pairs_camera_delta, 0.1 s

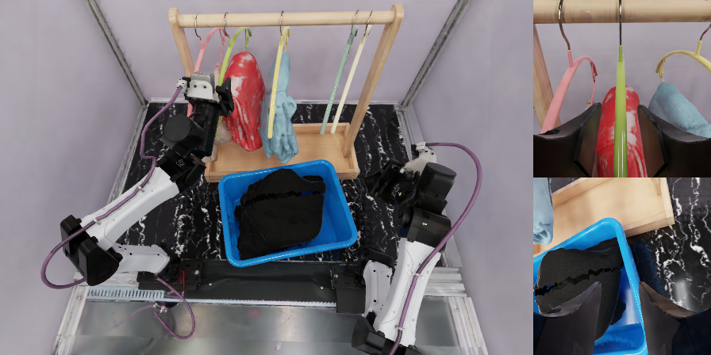R 290 10 784, -14 -49 86, 91 28 31, 40. L -115 -237 706, 17 -97 15, 98 15 -10, 39. Camera 972, -1 -50 -87

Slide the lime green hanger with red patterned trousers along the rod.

R: grip=-1 | L: position x=+3 y=+4 z=+15 rotation rx=-0.9 ry=-0.2 rz=+0.8 grip=-39
